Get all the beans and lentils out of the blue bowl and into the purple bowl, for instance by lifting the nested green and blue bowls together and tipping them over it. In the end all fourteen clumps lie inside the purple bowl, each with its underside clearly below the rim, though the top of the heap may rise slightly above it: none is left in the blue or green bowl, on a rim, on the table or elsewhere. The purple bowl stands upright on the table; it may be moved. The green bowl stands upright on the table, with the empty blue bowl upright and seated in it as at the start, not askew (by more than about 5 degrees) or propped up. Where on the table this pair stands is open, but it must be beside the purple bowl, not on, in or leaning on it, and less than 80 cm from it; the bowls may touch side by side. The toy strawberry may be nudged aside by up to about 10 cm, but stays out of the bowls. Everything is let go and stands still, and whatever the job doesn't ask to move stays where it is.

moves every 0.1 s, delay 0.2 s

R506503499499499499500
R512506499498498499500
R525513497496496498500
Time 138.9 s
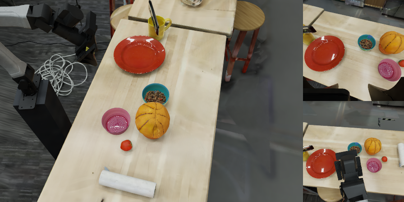C556 R449699439570571505508499400074

R535521496494495498500
R537525495493495499500
R539527495493494499500
R540526494493494498500
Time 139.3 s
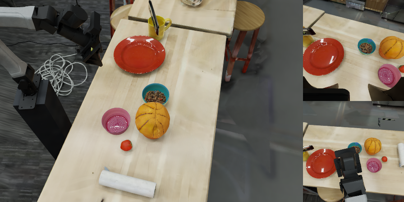C556 R456701439572569505511496401074

R542526493493494498500
R544526492493494498500
R545524492493494497500
R545521493493494495500
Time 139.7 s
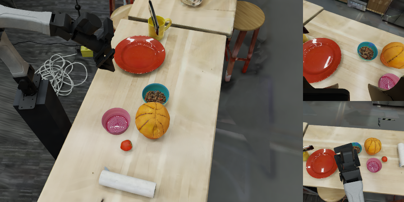C556 R467709438572569505516490402074

R543521494494494495500
R539520495494494496500
R535519495495495497500
R530517496495495498500
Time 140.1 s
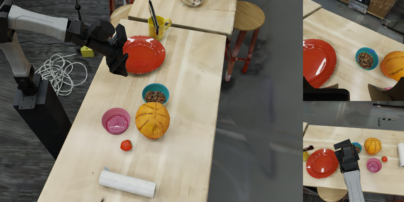C556 R479715436574567504520484403074

R524516497496496499500
R519515497497496499500
R515516497497497500500
R513516497498497501500
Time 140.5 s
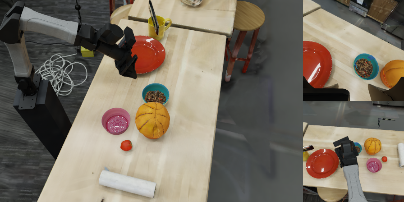C556 R487718436576564504522480405074

R512516497498497501500
R512516497498497501500
R511517497498497501500
R510517498498497502500
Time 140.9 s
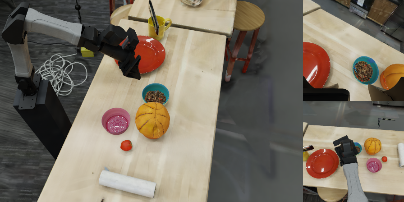C556 R490720436577563504523477405074

R507516498499498502500
R505514498
R503513498
R503513498
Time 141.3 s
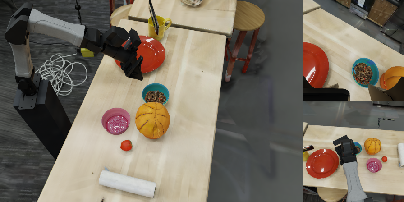C556 R493721436578563504524476406074

R502513498499498503500
R502514498499498503500
R501512499
R500509499
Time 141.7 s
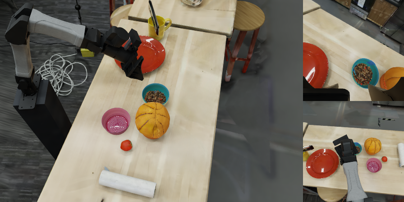C556 R493721435578563504525476406074

R500503500
hold
hold
hold
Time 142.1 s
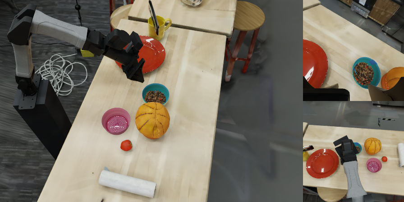C556 R493724435576564505526476407074

R507507500500501500460
R514515500500501500460
R523525500500501500466
R526530500500501500488
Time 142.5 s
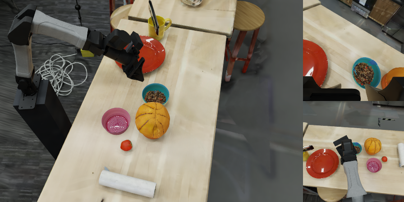C556 R494724435577564505527476407049

R526527500500501499508
R523518500
R521511500501501497500
R518507500501501497500
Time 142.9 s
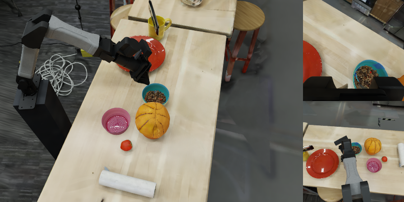C556 R501735435575566505527476407026

R515507499
R510508500
R508509500
R506507500
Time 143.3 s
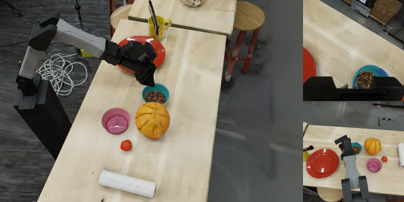C556 R506739435576565505527476407026

R506506500500500499493
R506506500500500499493
R506507499
R505506500
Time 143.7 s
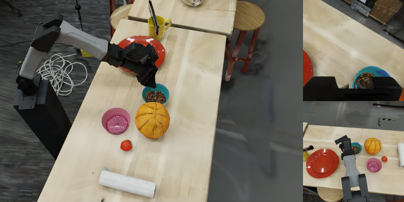C556 R508741435576565505527476407019

R503504500
R502502500
R503500500
R502500500
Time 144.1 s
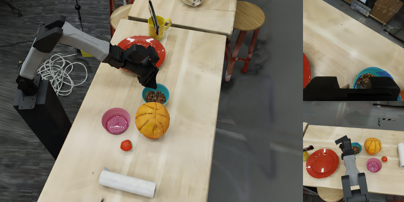C556 R509743435576565505527476407019

hold
hold
hold
R499502500
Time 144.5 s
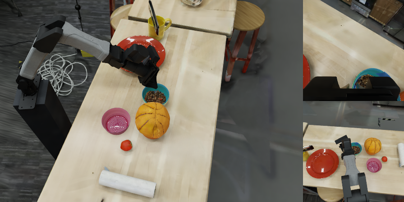C556 R510742435577564505526476407019

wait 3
R499501500500500500482
R500501500500500500482
R499501500500500500494
R499502500
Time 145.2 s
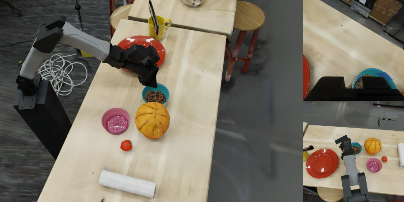C556 R510742435577564505526476407005

R499502500
R499502500
R498495502
R498488504
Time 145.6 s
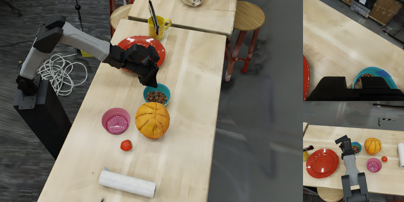C556 R510742435577564505526476407003

R493471507504504502497
R488453509508508503497
R479442507513513504497
R472433504516516504497
R468431502518519503497
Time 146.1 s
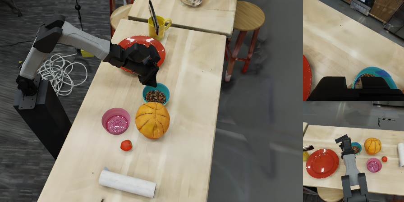C556 R509741436575566505524480405003

R468434499518520502497
R466444497519520502497
R463453493519521504497
R461461490520521505497
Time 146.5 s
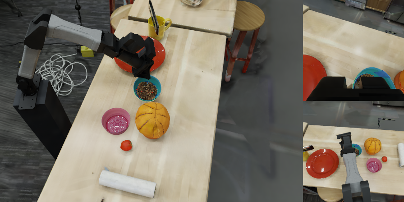C556 R501728437572570505510497401003

R458467491520521506497
R456474493520520506497
R457478496520519506497
R466482499516514505497
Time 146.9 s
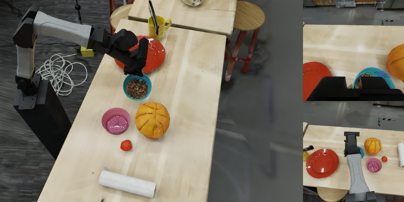C556 R493720433570571502489513402003

R471482498514513504497
R474483498513511503497
R474483497512511503497
R475483497511510502497
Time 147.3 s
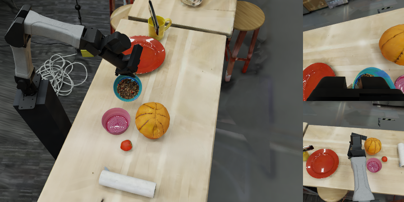C556 R486718430566575502474526407003

R480482500508507501497
R483483500507505501497
R485484500506504501497
R485484497506505500497
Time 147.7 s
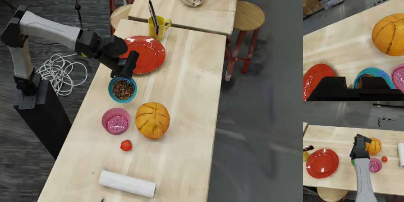C556 R483718428564577502465532412003

R486483495506505500497
R486483497506505500497
R486483500504503500497
R487483504503502500497
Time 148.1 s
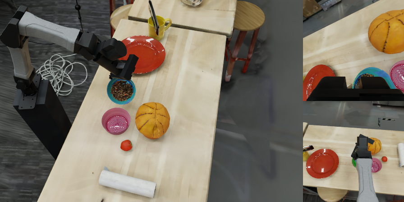C556 R482718426563577503461535415003

R488483505
R489483505
R490482505
R491483504
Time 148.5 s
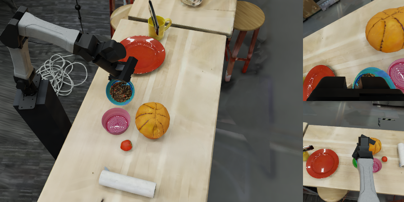C556 R481718425563578503459536416003

R494488503
R497496502
R499503501
R500505501
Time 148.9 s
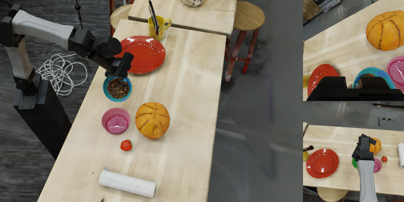C556 R479713426564577504459538417003

R500504500
R501504500
R501504500
R501504500
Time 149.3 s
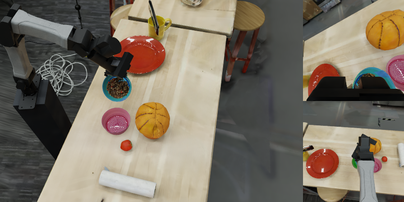C556 R479713426564577504459538417003

R501503500
R501503499
R501504499
R501503500
R501503497504500500497
R501502493508500500497
R500501486516500500497
R500500479521500500497
R500498477525499499497
R500493480527498498497
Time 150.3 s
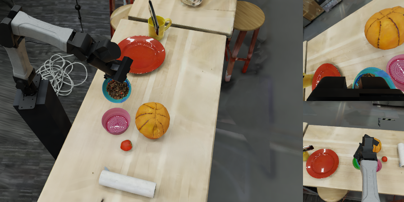C556 R478714423564576510459545421003

R502488485528497497497
R502486488528496496497
R502486491526496496498
R501487493524497497498
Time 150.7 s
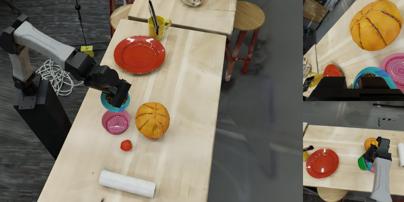C556 R477716413564572527456563436003

R500486495522497497498
R501486495521498497498
R500486494520498498498
R500486493520498498498
